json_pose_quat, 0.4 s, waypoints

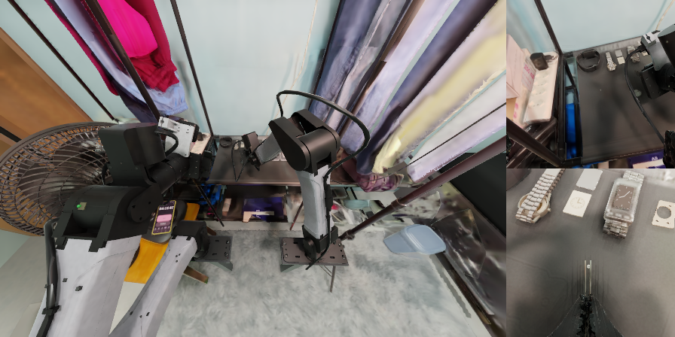R 451 46 28, 73 24 -64, 31 -95 1, 4. L 202 181 280, 90 -4 -43, -13 -97 -19, 94. Camera -96 -4 564, 64 3 -77, 3 -100 -2
{"right": {"position": [0.451, 0.046, 0.028], "rotation": [0.065, -0.893, -0.143, -0.421], "gripper": 0.004}, "left": {"position": [0.202, 0.181, 0.280], "rotation": [0.046, -0.839, 0.108, -0.532], "gripper": 0.094}}

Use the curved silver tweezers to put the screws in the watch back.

{"right": {"position": [0.409, 0.060, 0.076], "rotation": [0.088, -0.884, -0.180, -0.423], "gripper": 0.003}, "left": {"position": [0.202, 0.181, 0.279], "rotation": [0.046, -0.839, 0.108, -0.531]}}
